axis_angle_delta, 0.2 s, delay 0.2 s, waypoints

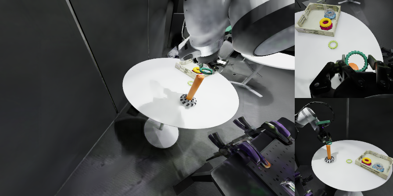R 515 76 228, 12 -69 -72, -98 -20 3, 62. Camera 278 509 437, 63 -29 -72, -42 -91 1

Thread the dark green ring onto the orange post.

position: 0.5 1.3 -0.2; rotation: -0.17 -0.49 -0.85 3.6; gripper: 2.3
